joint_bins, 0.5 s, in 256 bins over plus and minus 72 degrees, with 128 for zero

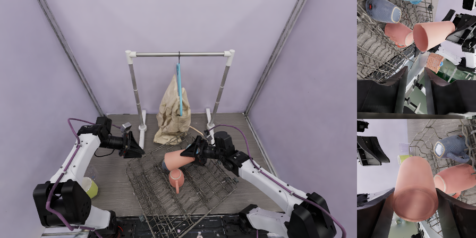R joints 26 70 47 -7 -35 61, 251 -43 219, 38 83 -41, -1 -44 -90, 69. L joints 3 87 78 -71 58 -10, 262 172 247, 14 -84 -53, 5 -53 85, 31. Camera -90 10 851, 68 -3 -73, -4 -100 0

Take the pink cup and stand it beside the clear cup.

128 130 114 163 126 149 82 118 117 108 179 136 83 92
